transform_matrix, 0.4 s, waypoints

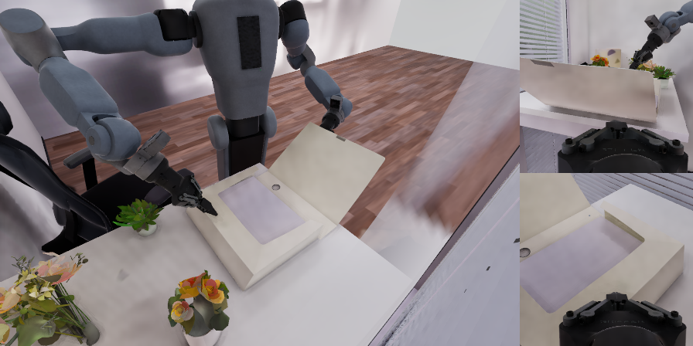R 437 -254 85, 36 58 -73, 85 -53 0, 0. L 261 171 72, 53 -84 -14, -84 -54 0, 0. Camera 903 -339 592, -71 33 -63, 42 91 0
right matrix: 0.387 0.848 0.362 0.437 0.619 -0.530 0.580 -0.254 0.684 0.000 -0.730 0.085; gripper: 0.000
left matrix: 0.077 -0.844 0.531 0.261 -0.121 -0.536 -0.835 0.171 0.990 0.000 -0.143 0.072; gripper: 0.000

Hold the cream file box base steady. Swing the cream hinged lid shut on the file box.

right matrix: 0.390 0.848 0.358 0.434 0.619 -0.529 0.580 -0.250 0.682 -0.005 -0.732 0.058
left matrix: 0.078 -0.844 0.531 0.265 -0.119 -0.537 -0.835 0.152 0.990 0.002 -0.142 0.075
